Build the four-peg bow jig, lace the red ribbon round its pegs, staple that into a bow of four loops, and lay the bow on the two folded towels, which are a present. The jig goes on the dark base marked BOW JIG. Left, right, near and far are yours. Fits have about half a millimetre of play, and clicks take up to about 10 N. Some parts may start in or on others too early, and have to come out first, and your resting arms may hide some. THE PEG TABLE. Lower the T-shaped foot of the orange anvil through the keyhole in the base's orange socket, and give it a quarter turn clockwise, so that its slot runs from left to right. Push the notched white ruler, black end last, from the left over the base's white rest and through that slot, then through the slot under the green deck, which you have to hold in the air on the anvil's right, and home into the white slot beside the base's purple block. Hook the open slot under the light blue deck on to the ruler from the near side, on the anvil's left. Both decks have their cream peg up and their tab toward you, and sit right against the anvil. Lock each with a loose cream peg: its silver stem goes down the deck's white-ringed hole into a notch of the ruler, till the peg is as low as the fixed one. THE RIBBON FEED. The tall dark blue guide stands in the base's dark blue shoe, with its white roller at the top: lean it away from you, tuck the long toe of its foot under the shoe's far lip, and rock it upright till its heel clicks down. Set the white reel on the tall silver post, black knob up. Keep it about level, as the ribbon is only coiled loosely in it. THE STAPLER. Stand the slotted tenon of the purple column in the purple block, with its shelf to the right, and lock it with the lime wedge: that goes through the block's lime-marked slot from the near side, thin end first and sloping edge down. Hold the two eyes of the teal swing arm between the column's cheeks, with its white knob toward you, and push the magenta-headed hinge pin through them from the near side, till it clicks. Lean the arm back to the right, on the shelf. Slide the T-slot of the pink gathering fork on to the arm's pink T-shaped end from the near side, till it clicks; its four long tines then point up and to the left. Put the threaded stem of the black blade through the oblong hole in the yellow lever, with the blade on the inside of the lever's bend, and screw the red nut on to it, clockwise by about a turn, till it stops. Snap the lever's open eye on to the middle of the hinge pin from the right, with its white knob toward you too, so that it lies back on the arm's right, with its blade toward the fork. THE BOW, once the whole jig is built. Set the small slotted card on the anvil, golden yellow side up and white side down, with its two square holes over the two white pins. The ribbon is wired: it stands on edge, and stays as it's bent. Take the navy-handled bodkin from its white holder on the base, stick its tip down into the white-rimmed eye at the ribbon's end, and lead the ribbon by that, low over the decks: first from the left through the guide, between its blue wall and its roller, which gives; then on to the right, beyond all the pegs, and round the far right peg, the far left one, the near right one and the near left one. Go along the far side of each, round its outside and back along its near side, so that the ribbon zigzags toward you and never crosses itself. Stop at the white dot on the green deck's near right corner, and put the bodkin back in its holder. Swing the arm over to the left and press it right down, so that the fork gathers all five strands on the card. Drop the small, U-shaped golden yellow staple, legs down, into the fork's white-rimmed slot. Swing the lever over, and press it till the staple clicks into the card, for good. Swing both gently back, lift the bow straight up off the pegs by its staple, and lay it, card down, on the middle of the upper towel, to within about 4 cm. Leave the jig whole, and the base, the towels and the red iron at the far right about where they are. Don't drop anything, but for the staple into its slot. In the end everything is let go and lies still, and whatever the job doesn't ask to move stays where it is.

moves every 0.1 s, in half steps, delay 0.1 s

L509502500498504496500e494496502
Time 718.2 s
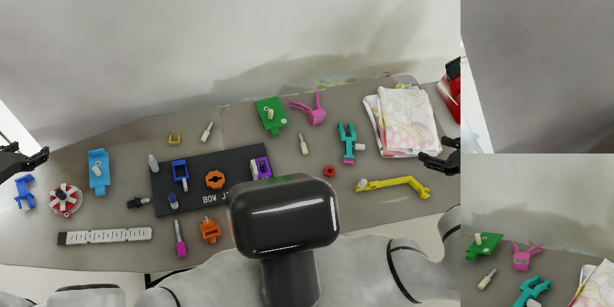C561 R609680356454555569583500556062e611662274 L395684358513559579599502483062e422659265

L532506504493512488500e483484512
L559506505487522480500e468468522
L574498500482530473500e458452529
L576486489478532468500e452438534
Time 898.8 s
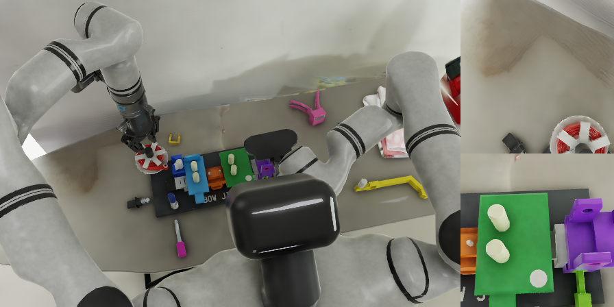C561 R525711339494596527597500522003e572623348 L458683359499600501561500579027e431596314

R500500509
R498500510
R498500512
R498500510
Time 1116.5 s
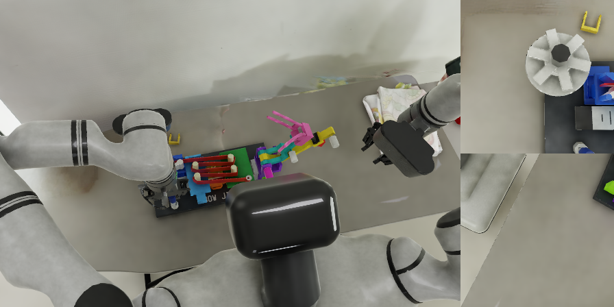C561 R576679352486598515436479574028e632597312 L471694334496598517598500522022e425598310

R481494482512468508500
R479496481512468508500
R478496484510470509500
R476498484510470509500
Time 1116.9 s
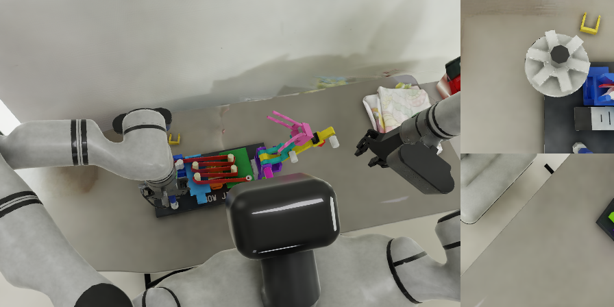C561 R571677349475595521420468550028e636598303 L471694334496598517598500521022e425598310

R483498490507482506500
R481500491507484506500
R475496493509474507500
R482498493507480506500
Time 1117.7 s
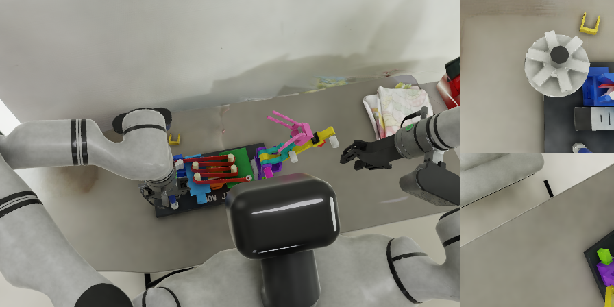C561 R563676346462590521411458519028e638606298 L471694334496598517598500521022e425598310

R470500502507482506500
R466500502508478508500
R477500503506486504500
R478502505503490503500
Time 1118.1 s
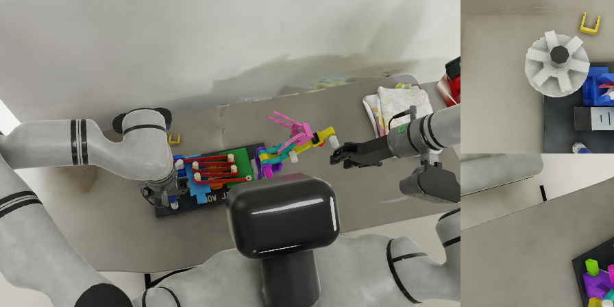C561 R557677346455587520411454503028e638611300 L471694334496598517598500521022e425598310

R473502507506488504500
R470502511507486506500
R469504509506486504500
R469502509506486504500
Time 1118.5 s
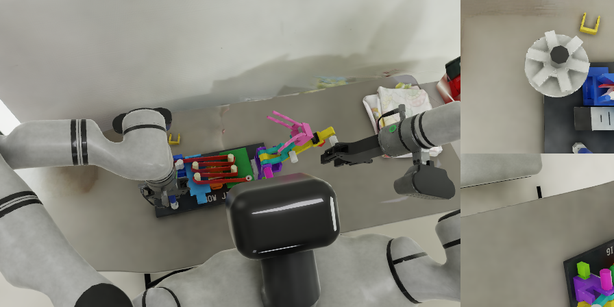C561 R553677347452586519412452495028e637614303 L471694334496598517598500521022e425598310

R478500505503490503500
R482506508
R478510510503496501500
R472510512503494503500
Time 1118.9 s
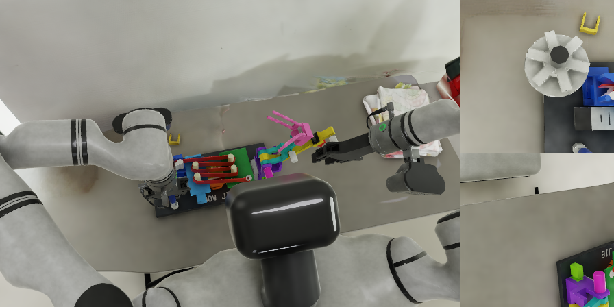C561 R549678348450585518413451488028e636616307 L471694334496598517598500521022e425598310

R474512511503494503500
R474512511503494501500
R476510510501494502500
R478508510
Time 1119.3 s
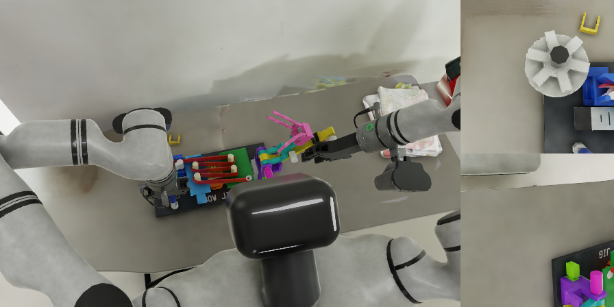C561 R543681351448584517415451484028e633620312 L471694334496598517598500521022e425598310

R481508506503496501500
R488504503
R491506504
R490510502
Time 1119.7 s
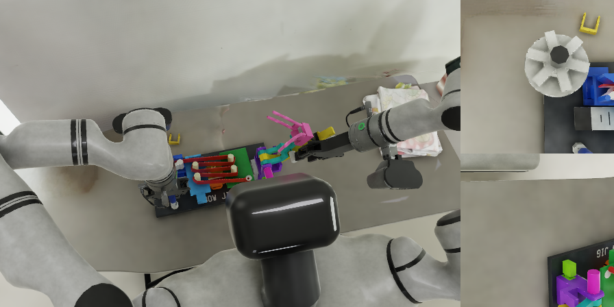C561 R541683352448584517415451481028e631622315 L471694334496598517598500521022e425598310

R490510502
R490510502
R491510504
R493508503
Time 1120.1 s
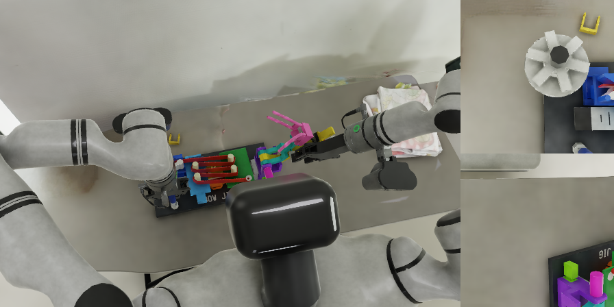C561 R539685352448584517415451481028e630624316 L471694334496598517598500521022e425598310

R494506502
R494506501
R492506501
R492506501
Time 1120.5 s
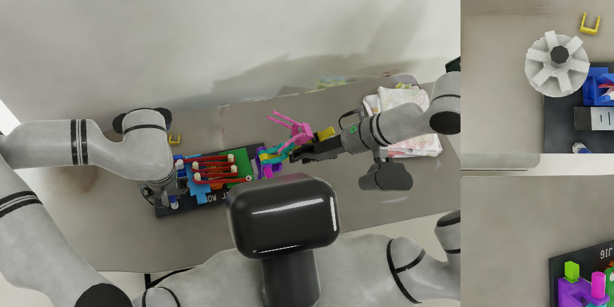C561 R538687353448584517415451481028e630625317 L471694334496598517598500521022e425598310

R493506503
R493508503
R493508503
R492506501
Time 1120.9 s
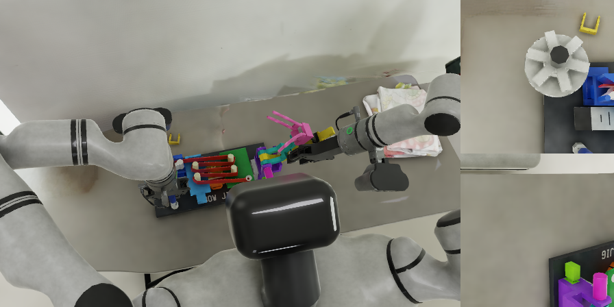C561 R537688353448584517415451481028e629627317 L471694334496598517598500521022e425598310

R494506501
R494506501
R496504502
hold
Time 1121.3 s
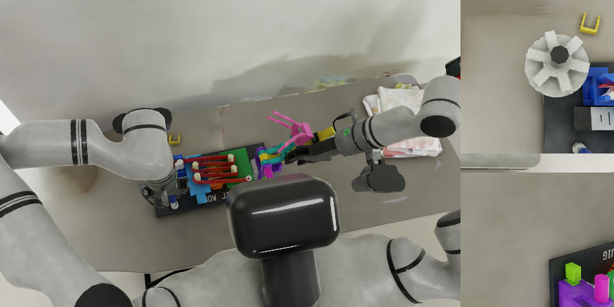C561 R536690353448584517415451481028e628628318 L471694334496598517598500521022e425598310

hold
hold
hold
R498500501500500500473
R498500501500500500473
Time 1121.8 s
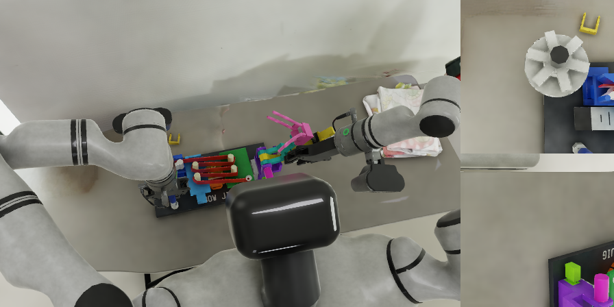C561 R536690353447583517415450481023e628628318 L471694334496598517598500521022e425598310

R500500500500500500484
R500500500500500500488
R500500500500500500488
R500500500500500500488
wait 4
R493492499500500496490
R485484496500500491490
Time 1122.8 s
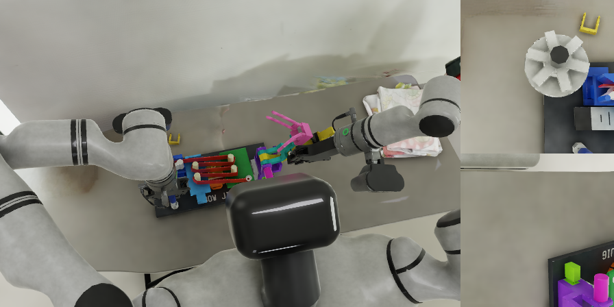C561 R536689353448584517415451482014e627627319 L471694334496598517598500521022e425598310

R479478496504496489490
R476476495504496489490
R476474495504498489490
R472480495504496489490
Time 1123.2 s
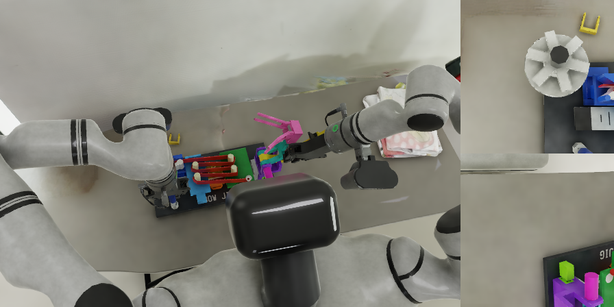C561 R533686353455587518411458482013e621623328 L471694334496598517598500521022e425598310

R473486494505496487490
R471488493503498488490
R466486493504496489490
R471490493504498489490
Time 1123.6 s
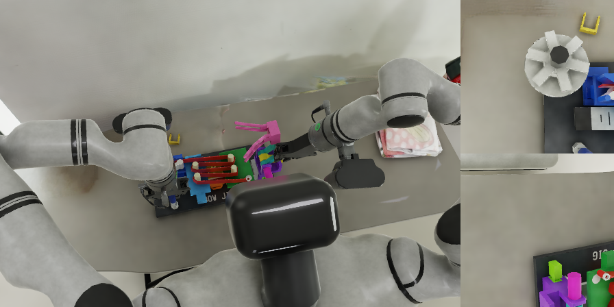C561 R527683351462591519408466480013e610618338 L471694334496598517598500521022e425598310

R473496494503498488490
R472500495503498488490
R472502495503498488490
R476502495505498487490
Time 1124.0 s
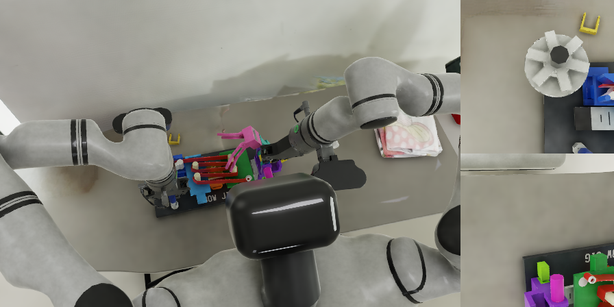C561 R521682350469593521406473479013e597615345 L471694334496598517598500521022e425598310

R478502494505500487490
R476506495503500488490
R474508496503498488490
R481508495502498490490
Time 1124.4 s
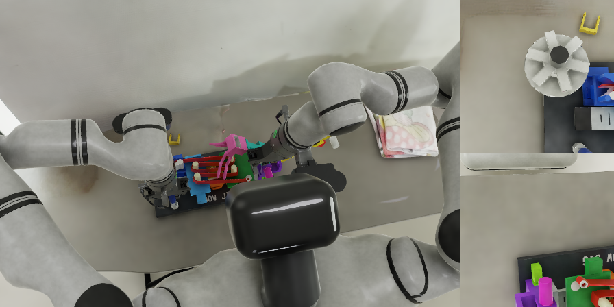C561 R517683349477595523404482479013e584612348 L471694334496598517598500521022e425598310

R488506497501498493490
R490506498502500495490
R490506498502500495490
R488506498502498495490
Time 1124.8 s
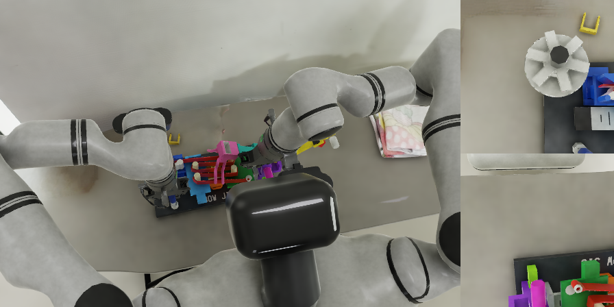C561 R514685348482595524403487478013e577612349 L471694334496598517598500521022e425598310

R488508498502500495490
R490508498502500495490
R490508498501500493490
R491508500501500493490
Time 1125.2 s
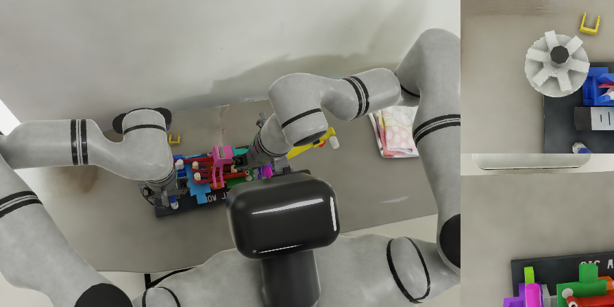C561 R512686348486596525403491478013e572612349 L471694334496598517598500521022e425598310

R495504498
R495504498503498497490
R495506498
R493506499501500497490
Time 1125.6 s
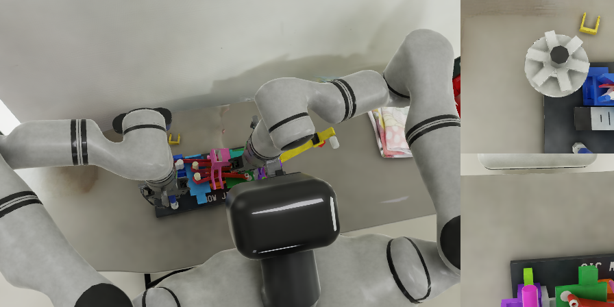C561 R511688347489596526403494478013e567612349 L471694334496598517598500521022e425598310

R494506501500500496490
R496506500
R496506500503500497490
R496508500
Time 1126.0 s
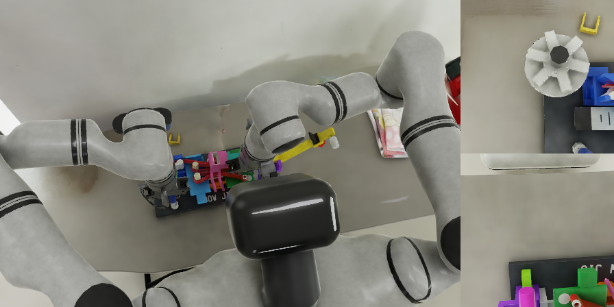C561 R510689347491596526402497478013e565612348 L471694334496598517598500521022e425598310

R495508498501498497490
R496508500500500496490
R496508500
R495508498
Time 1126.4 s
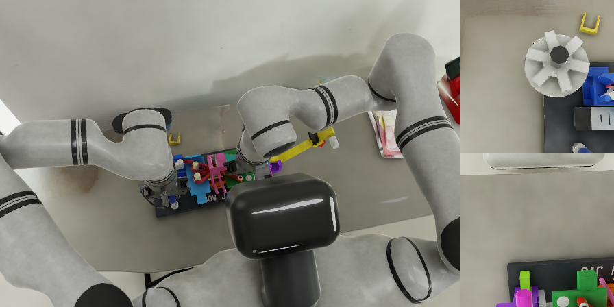C561 R509691347493596526402499479014e562613348 L471694334496598517598500521022e425598310

R496508500
R497504499
R497504499
R497504499
R497504499
R497504499
R497504499
R497504499
R497504499
R497504499
R497504499
R497504499
R497504499
R497504499
R497502499
R500498500
R500498500500498500514
R500500500500498500508
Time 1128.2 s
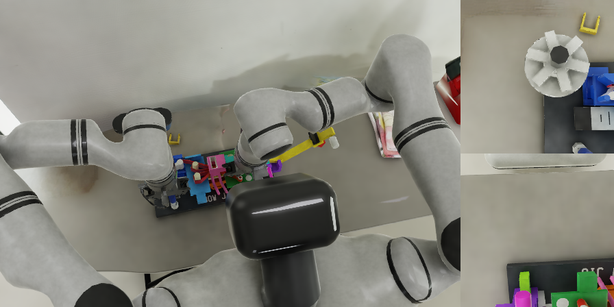C561 R508691347494596527402500478014e561613347 L471694334496598517598500521022e425598310

R500500500500500500506
hold
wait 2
R501488497
R501476493
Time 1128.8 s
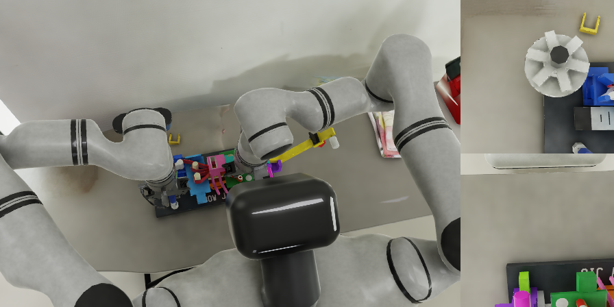C561 R508691347494596527402500478022e561613347 L471694334496598517598500521022e425598310

R501470493
R500478496
R500478496
R501474493
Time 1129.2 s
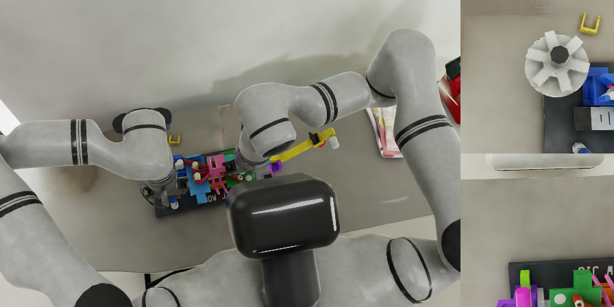C561 R509687346494596527402500478022e561610347 L471694334496598517598500521022e425598310

R502470495
R503478497
R502488499
R500496500
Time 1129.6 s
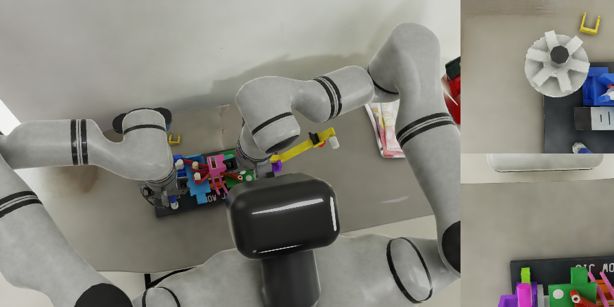C561 R509682344494596527402500478022e560607347 L471694334496598517598500521022e425598310

hold
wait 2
R509496505e510496502
R533486516496500500500e541490508
R568476527488502498500e584482512
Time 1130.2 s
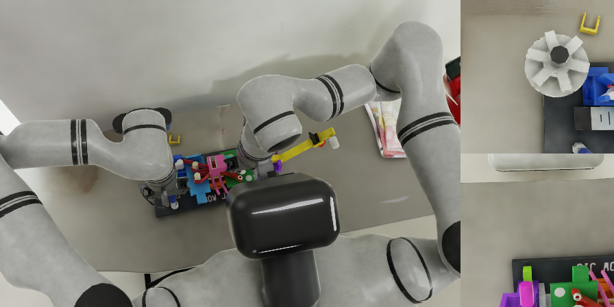C561 R511681345494596526403500477022e563606347 L471694334496598517598500521022e425598310

R598468536487504499500e617476508
R619464533488504498500e635470496
R628466523490504498500e635468480
R618470512490504498500e622468469
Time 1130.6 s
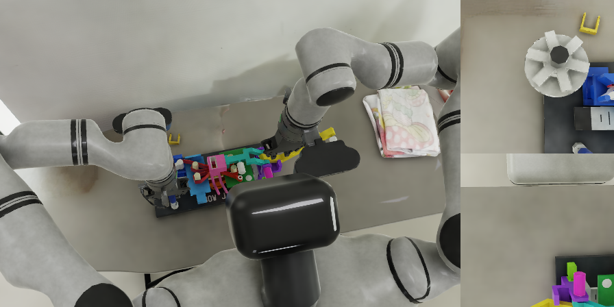C561 R527675350495598519403499477022e581602348 L471694334496598517598500521022e425598310

R597478503492504497500e596472465
R563486499e559480475
R526496500e525492487
R504500500
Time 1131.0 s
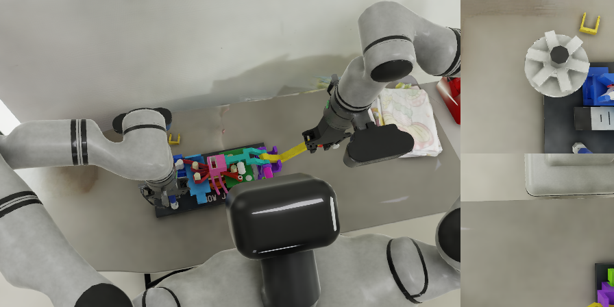C561 R547670351497599514402500478022e601597342 L471694334496598517598500521022e425598310

hold
hold
hold
L500500500499544507515
L500500500498588516515
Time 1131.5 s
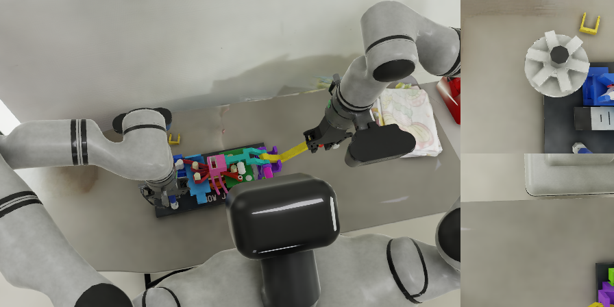C561 R547670351497599514402500478022e601596342 L471694334496598517599501514025e425597310

L500500500497600519509
L501500502497602519500
L501500502496602517500
L500500500496602517500
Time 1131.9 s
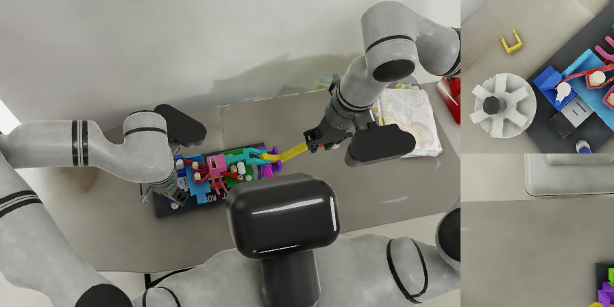C561 R547670351497599514402500478022e601596342 L471694334496598518586512451036e425597310

L500500500497600519500
L500500500497600519500
L501500502497600519500
L500500500495600519500
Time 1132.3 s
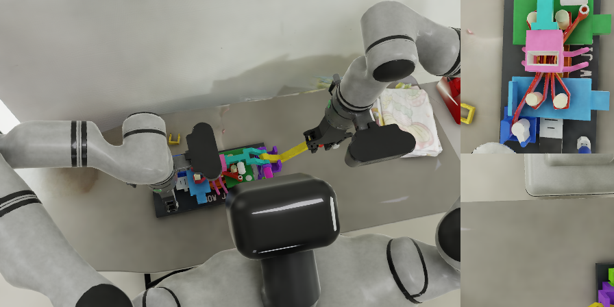C561 R547670351497599514402500478022e601596342 L471694334496598518515518403036e425596310

L501498502495602518500
L501498502496602517500
L496472521501570513500
L496444541504540509500
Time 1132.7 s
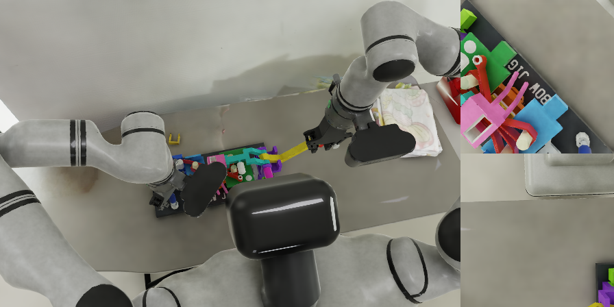C561 R547670351497599514402500478022e601596342 L471693335496598518444513418036e425594309

L495442559508530508500
L493462553506530508500
L492476552505532507500
L496480552505532507500
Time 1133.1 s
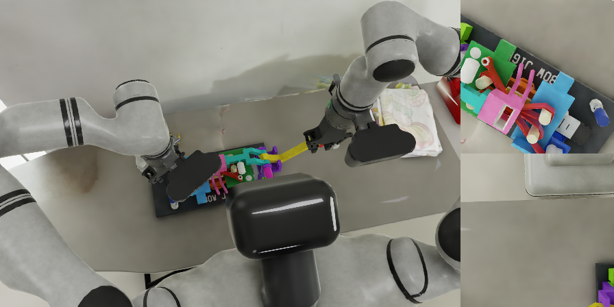C561 R547670351497599514402500478022e601596342 L470684345496597522424511436036e426590308

L496488552505530507500
L498494551505532507500
L497500554505534507500
L496504552505532507500
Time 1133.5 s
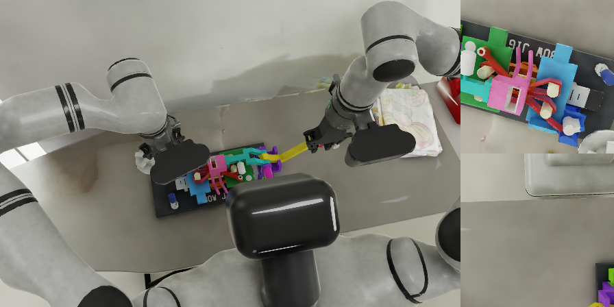C561 R547670351497599514402500478022e601596342 L468681356496596527410509457036e426591308

L496512552505532507500
L495518550505534507500
L495524550505532507500
L498526545502528506500
